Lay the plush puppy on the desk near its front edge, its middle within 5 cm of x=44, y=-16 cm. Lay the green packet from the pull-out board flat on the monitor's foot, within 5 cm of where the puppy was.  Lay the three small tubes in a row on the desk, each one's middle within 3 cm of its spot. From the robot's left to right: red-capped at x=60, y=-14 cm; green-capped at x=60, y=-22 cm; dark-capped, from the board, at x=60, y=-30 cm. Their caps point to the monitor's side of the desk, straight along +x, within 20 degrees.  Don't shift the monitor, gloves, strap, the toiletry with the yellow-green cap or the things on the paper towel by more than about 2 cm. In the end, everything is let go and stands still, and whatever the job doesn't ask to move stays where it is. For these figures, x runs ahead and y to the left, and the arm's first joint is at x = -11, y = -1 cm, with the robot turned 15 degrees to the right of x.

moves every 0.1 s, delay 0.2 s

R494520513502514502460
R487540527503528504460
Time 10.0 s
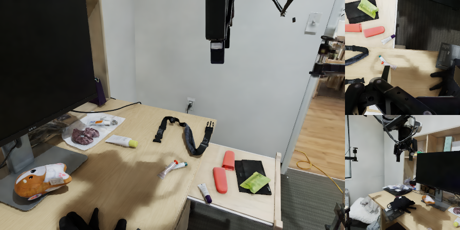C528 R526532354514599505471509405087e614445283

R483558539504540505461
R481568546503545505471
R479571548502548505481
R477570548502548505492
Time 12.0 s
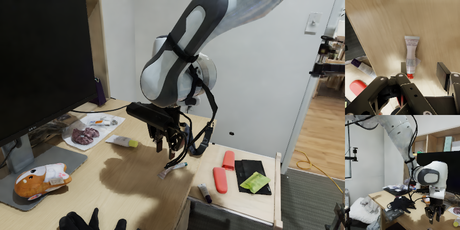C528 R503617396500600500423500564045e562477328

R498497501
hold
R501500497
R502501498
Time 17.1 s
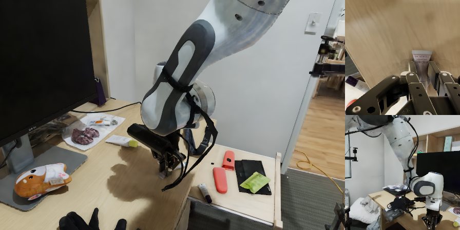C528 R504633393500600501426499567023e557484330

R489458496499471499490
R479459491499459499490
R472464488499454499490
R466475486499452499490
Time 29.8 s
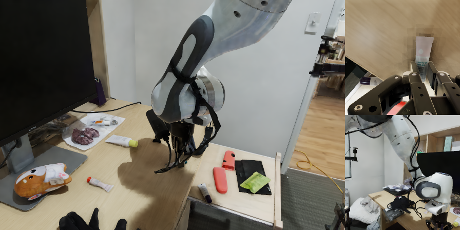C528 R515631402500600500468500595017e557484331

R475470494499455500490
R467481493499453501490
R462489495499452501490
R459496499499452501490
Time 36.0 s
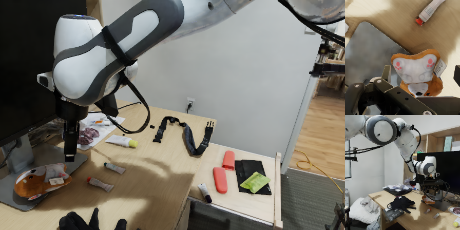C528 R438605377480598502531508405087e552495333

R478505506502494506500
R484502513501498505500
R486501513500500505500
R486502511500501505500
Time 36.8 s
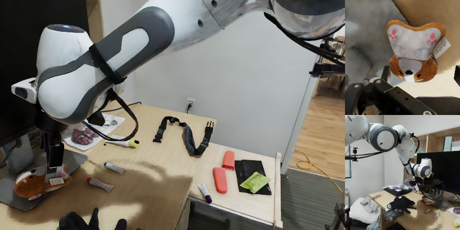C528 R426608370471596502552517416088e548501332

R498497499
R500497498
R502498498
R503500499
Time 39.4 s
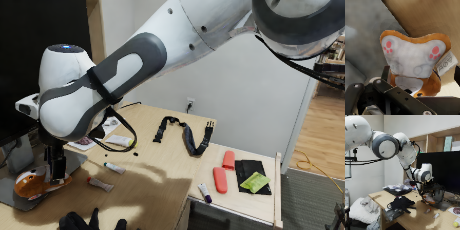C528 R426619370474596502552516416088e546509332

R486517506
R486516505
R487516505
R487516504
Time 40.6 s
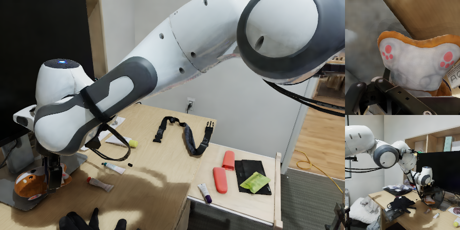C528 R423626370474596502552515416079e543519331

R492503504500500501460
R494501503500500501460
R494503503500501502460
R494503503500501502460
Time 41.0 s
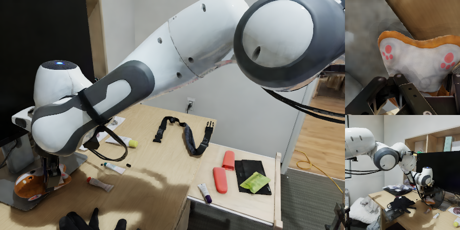C528 R422627371475597502552515416049e542521330

R494503503500501502460
R495503503
R495503503
R495503503
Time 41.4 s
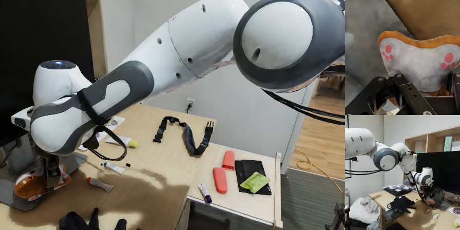C528 R422627371475597501552515416049e542521330

R495503503
R495503503
R495503503
R495503503
R495503503
R495503503
R495503503
R495503503
R495503503
R498493503
R501483502
R512467501
R523452500
R547446500498512500490
R570445499496522498490
R590457497495531496490
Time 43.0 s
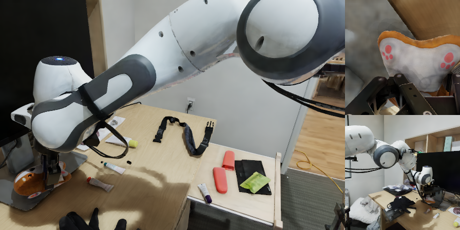C528 R423623371474597502552515416049e544516331

R603470495494536495490
R609480493495538494490
R610485492495539495490
R608485491496540496490
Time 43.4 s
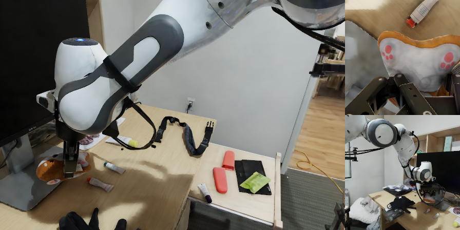C528 R442615372480598504529510405048e551496332

R606483491497540497490
R603486491499540498490
R600489491500540498490
R584504490501536499490
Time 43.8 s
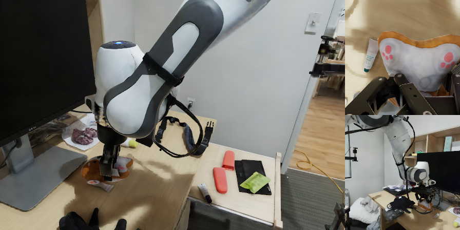C528 R466617372488599506498506400048e558482329

R567518489501533500490
R541525489501523502490
R521527491500515503490
R507518495500509503490
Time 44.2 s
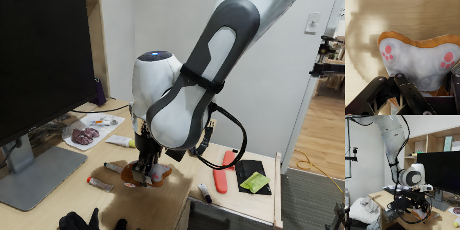C528 R493622372496599510463508407048e562473324

R501510499500506504490
R500502501501505503490
R500500501501504503490
R500501501500504503490
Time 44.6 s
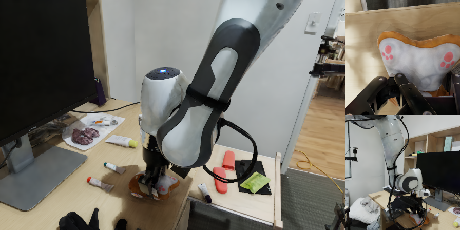C528 R497628370497599510457508410048e559476324

R500501501500504503490
R500501501500504503490
R500501501500504503490
R501501501500504503490
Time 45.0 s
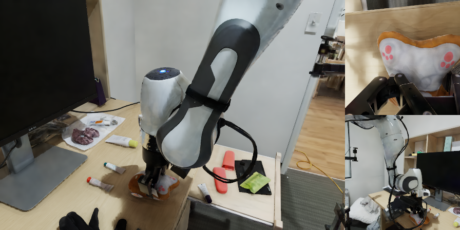C528 R497628370497599510457508410048e559476323

R502501500500503502490
R502501499
R502500499
R503501499
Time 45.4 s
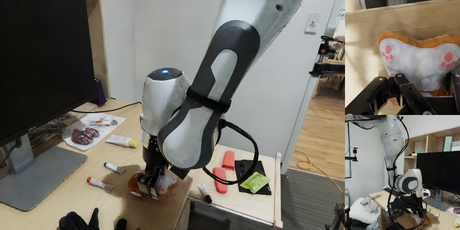C528 R496628370495599511454507411048e559476324

R503501499
R503500499499500500540
R503499499499500500540
R503489497499500500540
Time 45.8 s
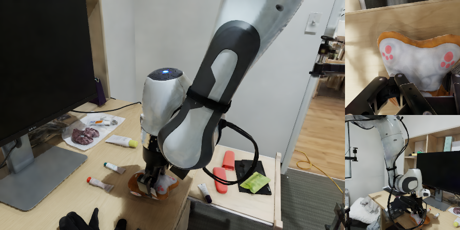C528 R496628370495599511454507412047e559476324

R503479497500500500532
R504458495500500500522
R505438492500500500512
R520421493498507501500
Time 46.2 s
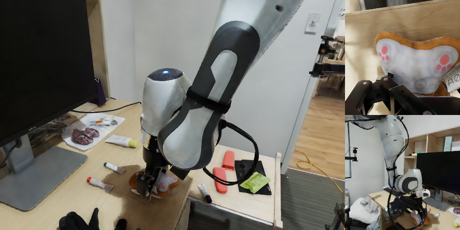C528 R496628370494599511454507412080e560475323

R535411494496513502500
R562433504493522503500
R583460514492527504500
R596487520491530504500
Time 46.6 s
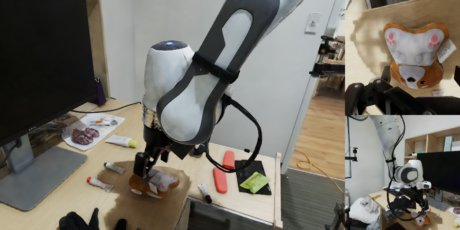C528 R498612372492599511445505417088e567466319

R597504522490532504500
R587519521491532505500
R577528519491532505500
R555548510491532505460
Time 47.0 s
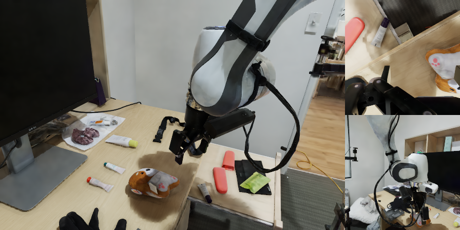C528 R520608379492600505423497436088e579459319

R536566503491532504460
R516553498493522503460
R501535498496512502468
R492512502498505503479
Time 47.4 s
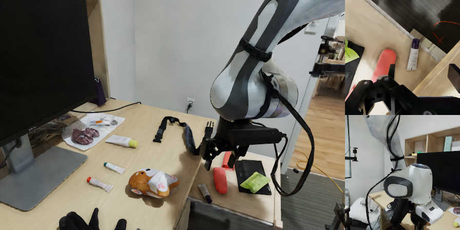C528 R544623383488599499405489472069e583464330

R488497505500502503488
R490490506500501503500
R493489505
R496491503
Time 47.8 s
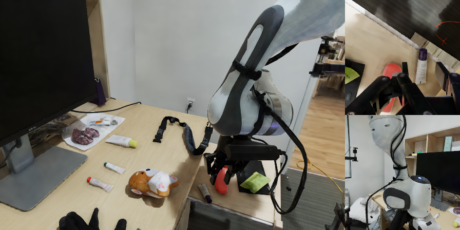C528 R544631383488599497403487478042e581470336

R499493500
R501495497
R502496496
R502498495
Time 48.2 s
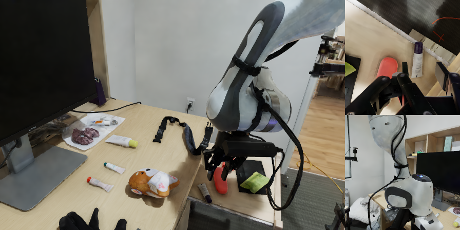C528 R542629385486599498403486479042e582469336

R502499495
R502500496
R502500497
R502500498
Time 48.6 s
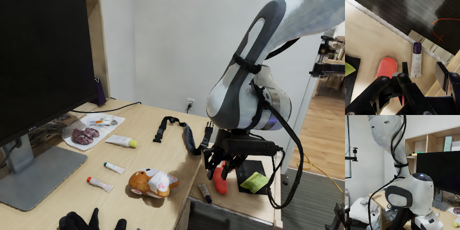C528 R542629384486599497403485479042e582469336

hold
hold
hold
hold
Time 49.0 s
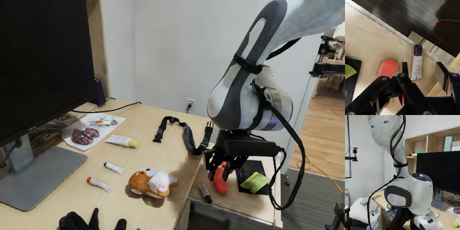C528 R543629383486599497403486479042e582469336

R496515500
R492529500
R490536500
R488543503
R488544506
R488539508
R489535509
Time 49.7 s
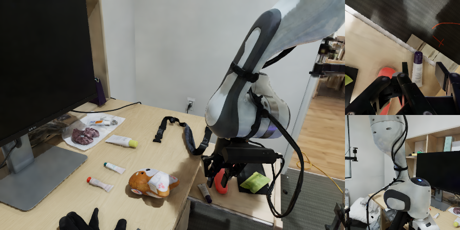C528 R542633381486599495403486479042e581472338

R489530509
R490527509
R491522509
R492520508
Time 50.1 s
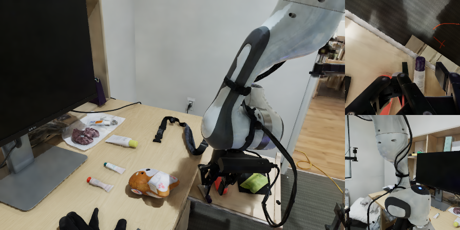C528 R541641381486599495403486479042e579478343

R492520508
R493520507
R493521507
R493521506
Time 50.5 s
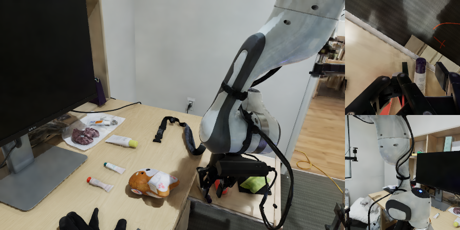C528 R540644381486599495403485479042e578481345

R493519507
R494516507
R494514507
R494512507
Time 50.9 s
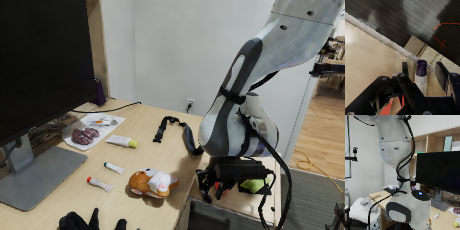C528 R540647381486599495403485479042e577483346

R494512506
R495512506
R496511505502500500460
R497509503501500500460
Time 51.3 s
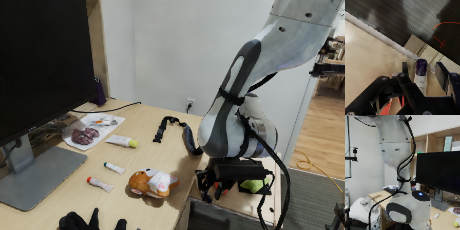C528 R539647382486599495403485479042e577484346

R499505503501500500462
R500501502501500500472
R501500501500500500482
R502500500500500499483
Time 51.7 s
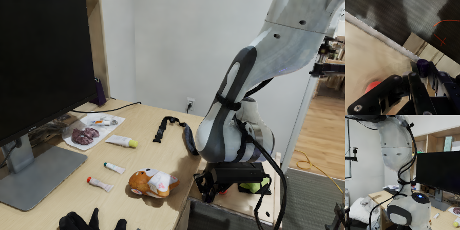C528 R538650383486599497403485479018e576486347

R502500499500500499483
R502500499500500499483
hold
hold
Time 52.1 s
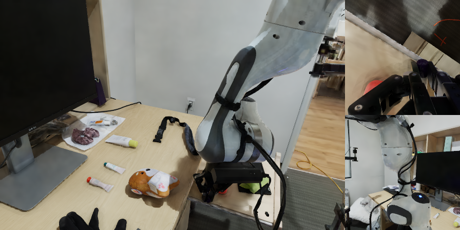C528 R538650383486599497403486479017e575486347

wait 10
R503492499
R504483500
R507466500
R509450499
R510427496
R512410492
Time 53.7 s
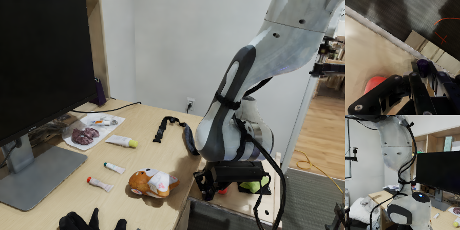C528 R538648385486599499403486479017e576484346

R507403490496514498490
R502403488494528497490
R482421492493539496490
R464440497493545496490
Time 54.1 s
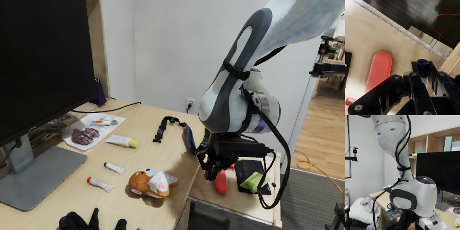C528 R538632388486599499403486480017e579473338

R451466504493547496490
R444486513493548495490
R443499522494548494490
R442507528494548493490
